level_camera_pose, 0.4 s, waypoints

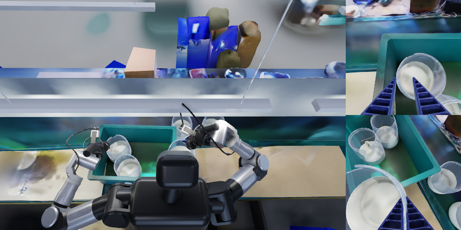R 81 1031 524, -58 77 27, 39 -3 92, 6. L -415 1132 566, 0 67 74, 100 0 1, 32. Camera 1416, 1 82 57, 100 -2 0
R520758381442577527539497592006 L396783391500567574600500501032

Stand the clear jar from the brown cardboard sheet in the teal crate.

R484757381437576514518497598000
